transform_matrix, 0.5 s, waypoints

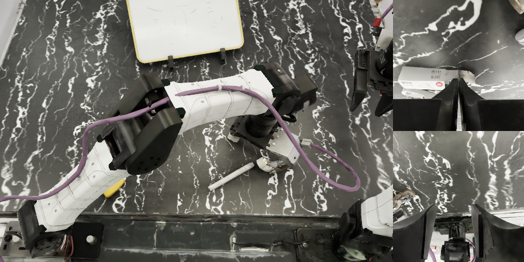R 271 -355 132, 7 0 -100, -18 -98 -1, 49. L 257 -90 16, 9 4 -100, -86 50 -6, 0. Camera -108 7 707, 47 0 -88, 2 -100 1
right matrix: 0.982 -0.176 0.069 0.271 -0.176 -0.984 0.001 -0.355 0.068 -0.013 -0.998 0.132; gripper: 0.049
left matrix: -0.499 -0.862 0.090 0.257 -0.863 0.504 0.035 -0.090 -0.076 -0.060 -0.995 0.016; gripper: 0.000

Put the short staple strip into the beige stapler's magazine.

right matrix: 0.982 -0.174 0.068 0.271 -0.175 -0.985 0.003 -0.354 0.067 -0.015 -0.998 0.131; gripper: 0.050
left matrix: -0.492 -0.863 0.111 0.257 -0.868 0.497 0.011 -0.094 -0.065 -0.091 -0.994 0.052
